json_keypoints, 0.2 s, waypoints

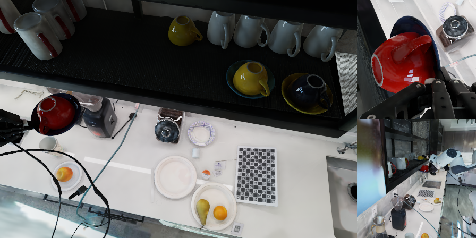R 492 47 636, 59 -59 -55, -39 39 -84, 4. Camera 321 -417 1199, 46 13 -88, 25 -97 -1
{"arm": {"points": [421.3, 118.1, 702.1, 496.7, 42.2, 646.4, 487.5, 51.5, 626.5]}}

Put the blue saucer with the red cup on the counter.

{"arm": {"points": [421.5, 141.9, 675.0, 494.5, 64.9, 617.9, 486.9, 72.9, 601.0]}}
